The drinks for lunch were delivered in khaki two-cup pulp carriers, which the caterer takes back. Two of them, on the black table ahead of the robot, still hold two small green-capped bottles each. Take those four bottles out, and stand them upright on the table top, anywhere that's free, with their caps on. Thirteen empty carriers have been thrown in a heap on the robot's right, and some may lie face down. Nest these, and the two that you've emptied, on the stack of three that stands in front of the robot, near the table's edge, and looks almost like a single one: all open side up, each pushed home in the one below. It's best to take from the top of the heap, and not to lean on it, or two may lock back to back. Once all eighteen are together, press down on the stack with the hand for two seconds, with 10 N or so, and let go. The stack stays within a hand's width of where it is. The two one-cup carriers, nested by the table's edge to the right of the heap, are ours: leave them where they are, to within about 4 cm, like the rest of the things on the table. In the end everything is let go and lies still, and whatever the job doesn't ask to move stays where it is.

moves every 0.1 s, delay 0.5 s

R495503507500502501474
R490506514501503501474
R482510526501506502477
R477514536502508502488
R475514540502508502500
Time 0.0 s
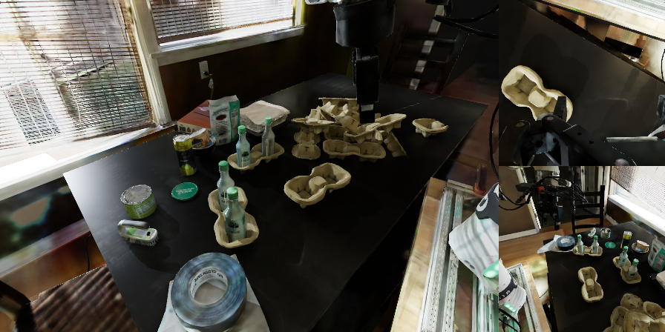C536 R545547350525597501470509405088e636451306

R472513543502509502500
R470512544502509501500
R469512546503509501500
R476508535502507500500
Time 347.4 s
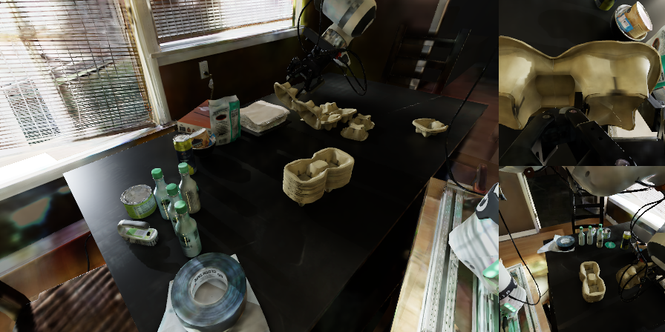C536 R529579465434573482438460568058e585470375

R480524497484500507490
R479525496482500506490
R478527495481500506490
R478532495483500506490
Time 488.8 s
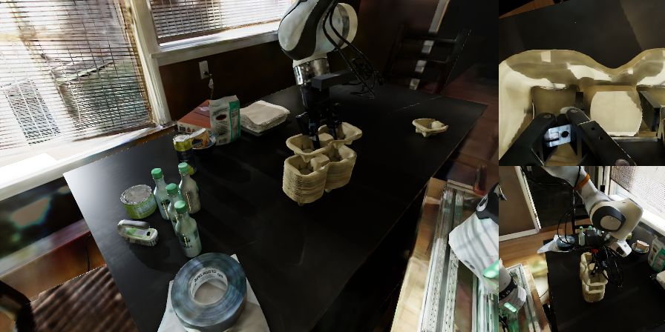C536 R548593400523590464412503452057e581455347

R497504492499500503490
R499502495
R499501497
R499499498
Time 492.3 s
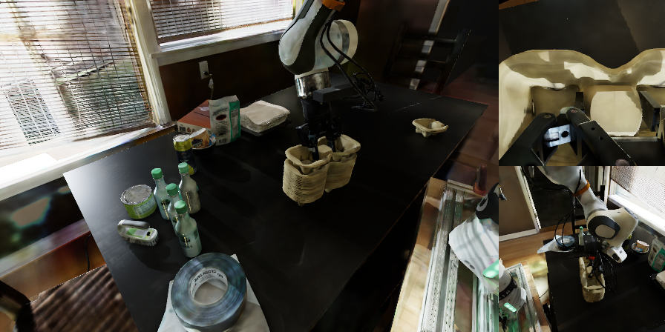C536 R547601396519590462412499453057e578457348

R498515505
R499516505
R499517505
R499515505
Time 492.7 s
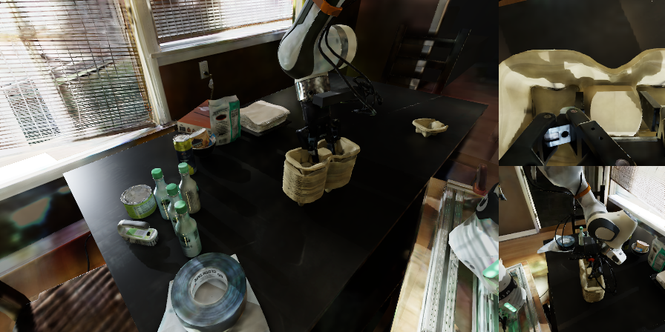C536 R547604396519590462412499453057e577458349

R499513504
R499510505499499499518
R498509505499499499518
R498508505499499499518
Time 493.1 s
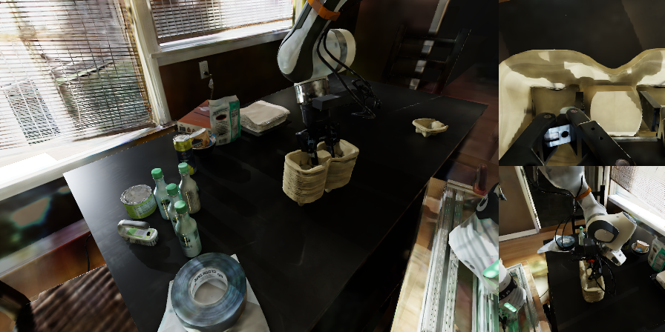C536 R547605396519591462412499453057e576459349

R498508505500500499510
R498507505
R498505505
R498503504
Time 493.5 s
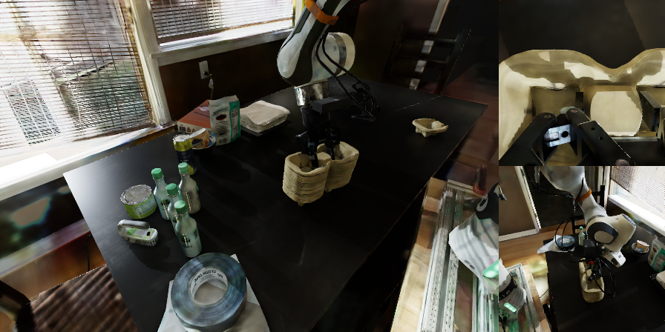C536 R547607396519591462412499453060e575460350

R499501502
hold
R500498499
R500498499
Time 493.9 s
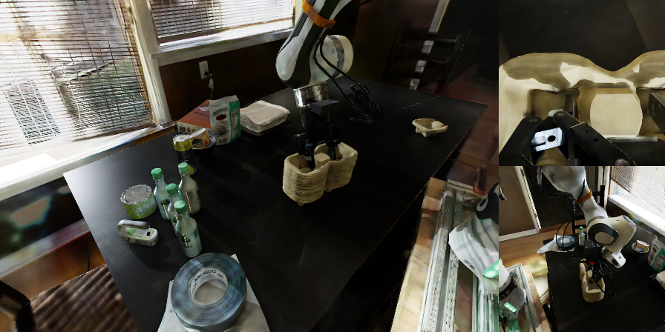C536 R547609397520590462412499452074e573461351

R500498499
R500498499
R500498499
R500498499
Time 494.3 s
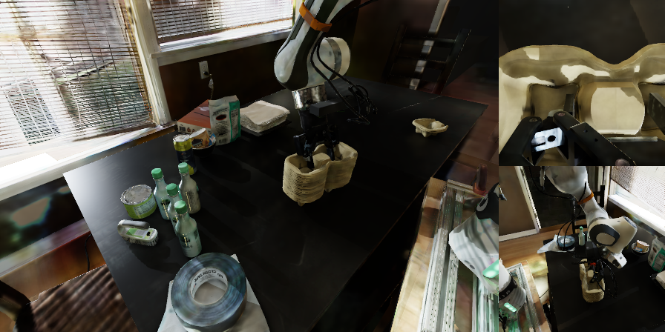C536 R547609398520590462412500452074e572462351

R500498499
R500498499
R500498499
R500498499
R500498499
R501498498
R501499498
R502499498
R502500498
R502500498
R502500498
R501500498
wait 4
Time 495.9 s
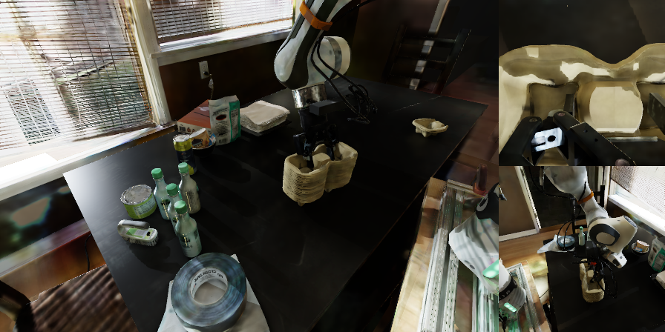C536 R547609398520590462412500452074e572461351

R500493501
R499486502502500501500
R499482502508500504500
R501481502513499506500
R503482502518499508500
R504483500521499509500
R504483498522499509500
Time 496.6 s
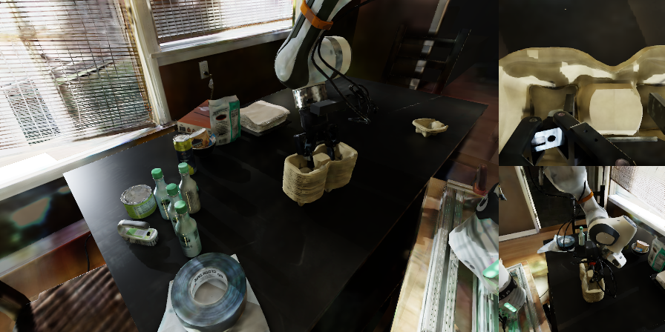C536 R547609398520590462412499452074e573461351

R503483497521499510500
R502484497519499509500
R502486498516499508500
R501491498511499505460
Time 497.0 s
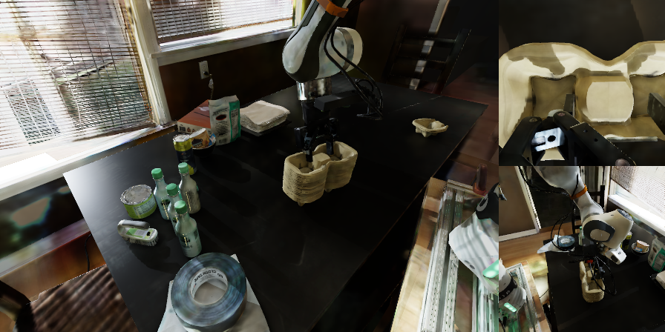C536 R545604400512596475412498452074e581455346

R500496499506499503460
R500500501504499501460
R499502503503499500460
R499503504503499499460
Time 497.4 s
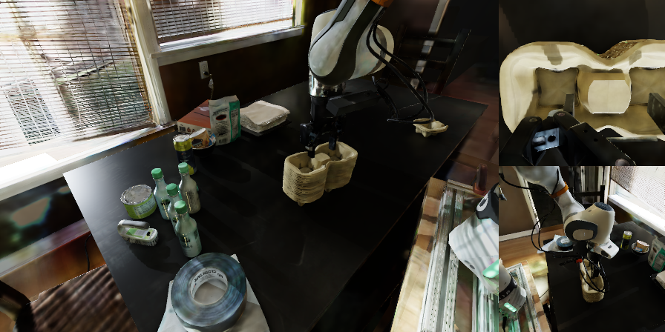C536 R546600400504600492412500452074e591450341

R499504505502499499461
R499504505502499499471
R499505505502499499481
R499506505502499499491
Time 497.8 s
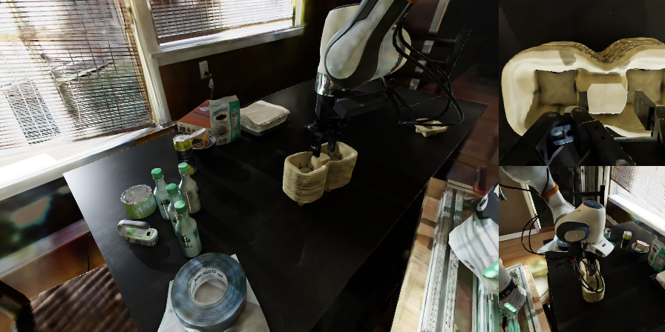C536 R546599398500600498412499452039e596448339

R499507505
R499507506
R499506506
R498506506
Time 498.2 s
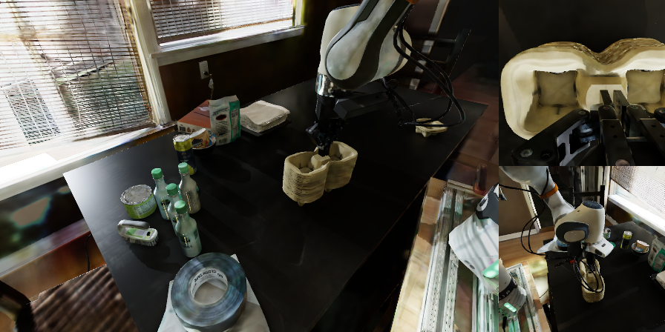C536 R546599398500600498412499452000e596448339

R498506506
R498506506
R499506505
R499504505
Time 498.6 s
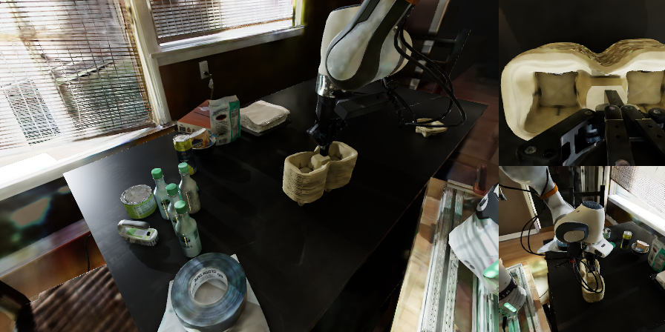C536 R546599398500600498412499452000e596449339

R499502504
R498500504
R498498503
R498498502
hold
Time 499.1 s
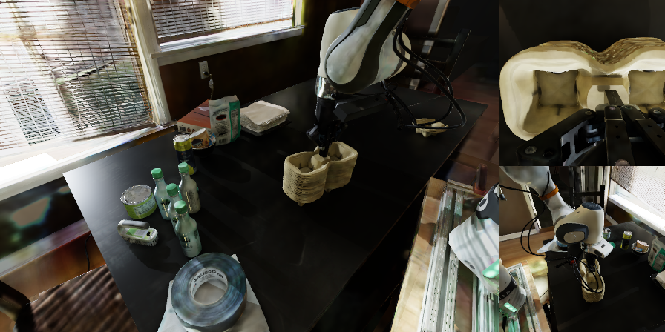C536 R546601398500600499413500451000e595449339

hold
hold
R501500498
R501500498
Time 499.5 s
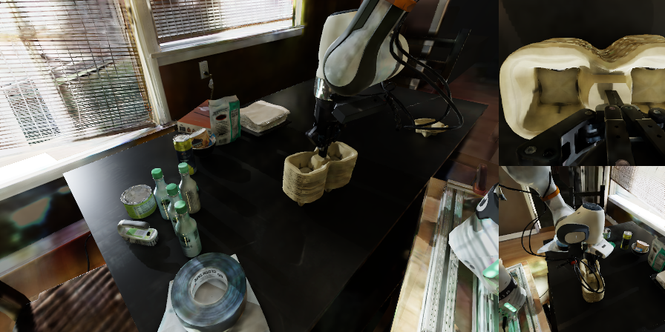C536 R546601399500600500413500451000e593449340

R501500498
R501500498
R501500498
R501500498
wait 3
R500501500
hold
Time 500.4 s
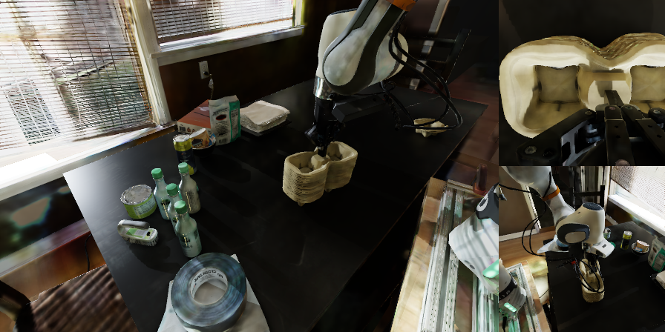C536 R546601400500600500413500451000e593449340

hold
hold
hold
hold
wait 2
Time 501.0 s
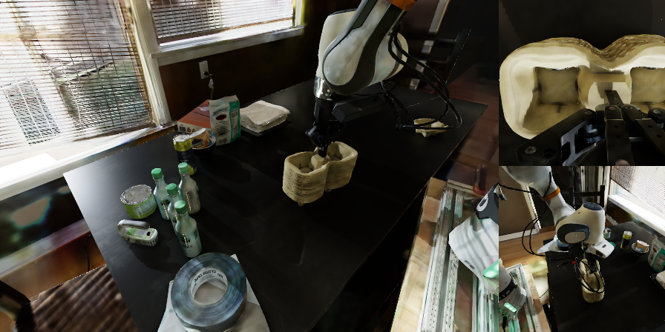C536 R546601399500600499413500451000e593449340

R500515500
R499517500
R500517501
R500515500
R500514500502500498500
R500512500502500498500
R500511500502500498500
R500510500502500498500
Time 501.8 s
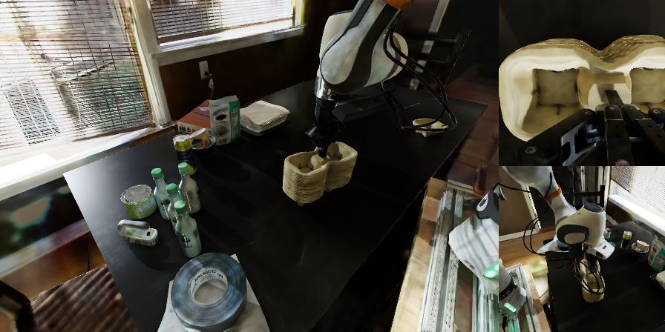C536 R546601399498600498413498452000e593449340

R500510500502500498500
R500509500502500498500
R500508500502500498500
R500507500502500498500
R500507500502500498500
R500506500502500498500
R500506500502500498500
R500505500502500498500
R500504500502500498500
R500504500502500498500
R500504500502500498500
R500503500502500498500
R500503500502500498500
R500503500502500498500
R500503500502500498500
R500503500502500498500
R500502500502500498500
R500502500502500498500
R500502500502500498500
R500502500502500498500
R500502500
R500502500
R500502500
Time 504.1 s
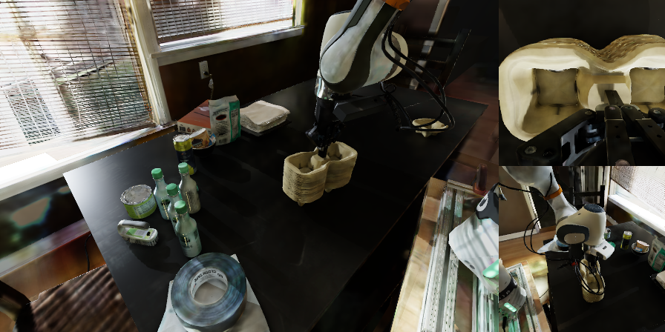C536 R546601399498600498413497451000e593449340

R500502500
R500502500
hold
hold
hold
R500500500500500500500
hold
R500499500
R501498500
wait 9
R501489500
R501479500
R501460500500500500540
R501443501500501500540
R502428501501501501540
R504421500501502502540
R506422500502502502540
R507425499502502501540
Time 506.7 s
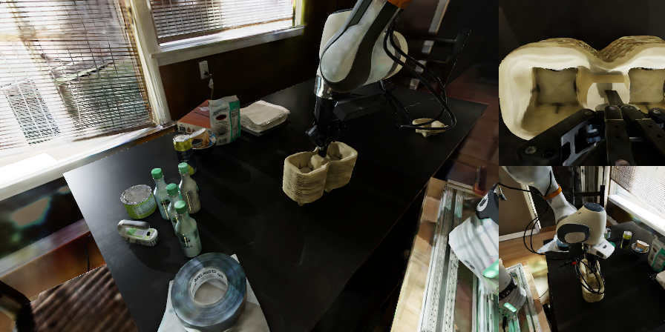C536 R546599399500600497413498450004e597449338

R507440499502502500540
R507454500503502499536
R507473502503502499527
R507486503503502498517
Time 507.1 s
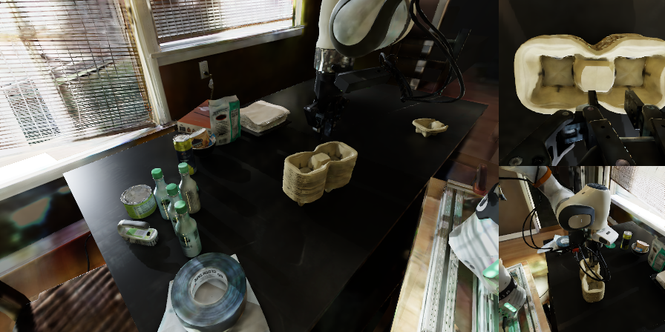C536 R544580400499600496414497450042e611446333

R508494504503502497508
R508496504503502497500
R507497505503502497500
R507496505503502497500
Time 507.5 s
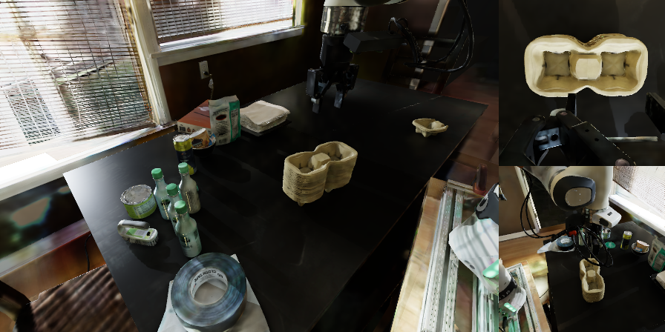C536 R544565398496600495414494450080e624446328

R506496504503501498500
R504496502
R502497501
hold
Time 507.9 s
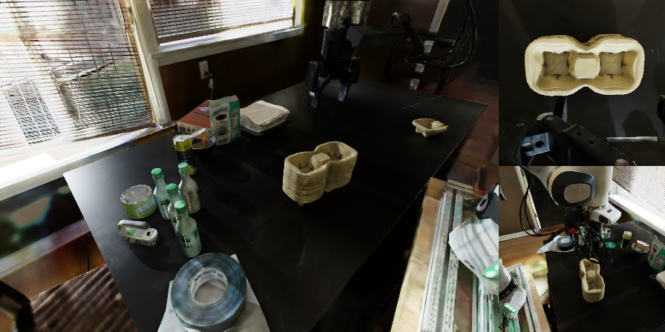C536 R545564398496600495413495450088e625447327

hold
hold
R500502499
R500502499
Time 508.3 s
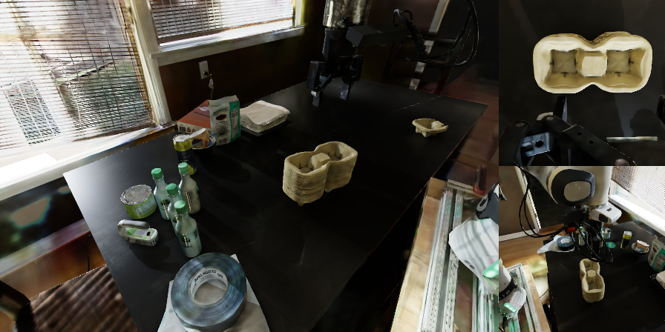C536 R546563400498600498413498451088e626447327

R500502499
R500502499
R500502499
hold
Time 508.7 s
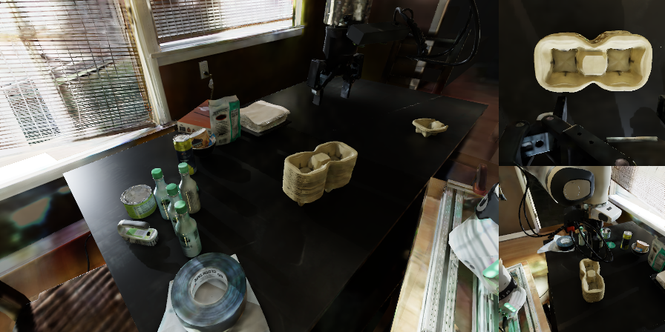C536 R546563400498600498413498451088e626447326

hold
hold
hold
hold
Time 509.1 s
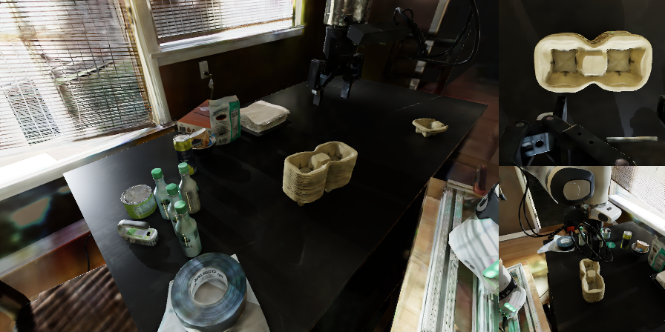C536 R546563400498600498413498451088e626447326

hold
hold
hold
hold
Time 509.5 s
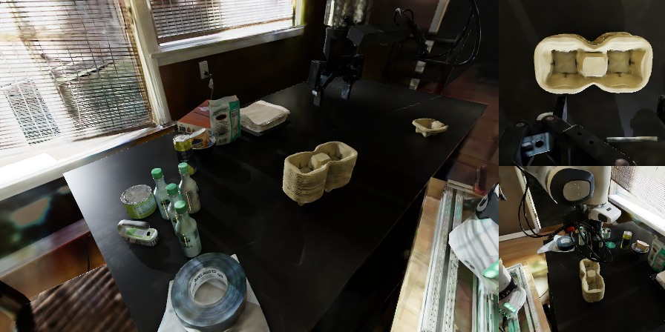C536 R546563399498600498413498451088e626447326

hold
hold
hold
hold
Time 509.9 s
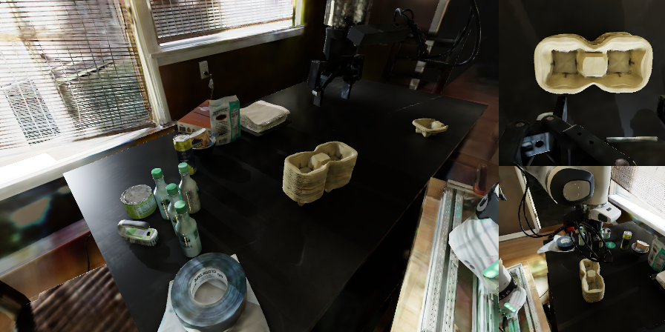C536 R546563399498600498413498451088e626447326

done
